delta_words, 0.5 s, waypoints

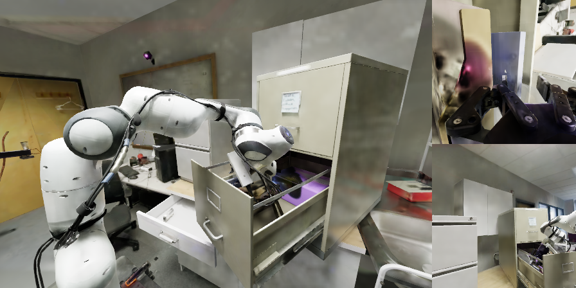R 67 332 679, -43 69 59, -36 -73 59, 51. Camera 638, -1 24 97, 100 5 0

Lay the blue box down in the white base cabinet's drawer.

R right 26 up 1 away 11 tipaway 1 cw 2 tipright 1 close 2
